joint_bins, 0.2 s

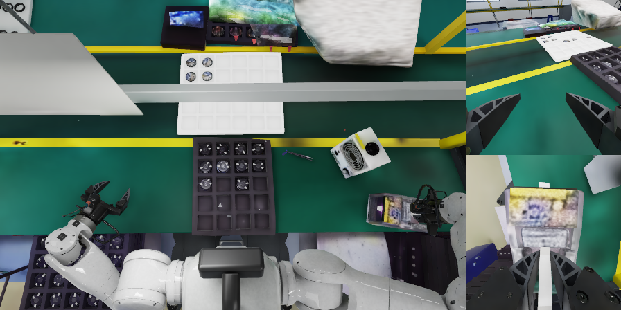R joints -72 32 26 -85 19 -22 53, 162 -665 168, -2 -7 -100, 98 -17 -1, 14. L joints 122 -79 -153 -120 3 28 -82, 255 424 145, 75 -28 -59, -36 -93 -2, 90. Camera 154 -1 1113, 23 0 -97, 0 -100 0

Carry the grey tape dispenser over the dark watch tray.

128 127 128 128 128 128 128 0 128 128 128 128 128 128 128 255
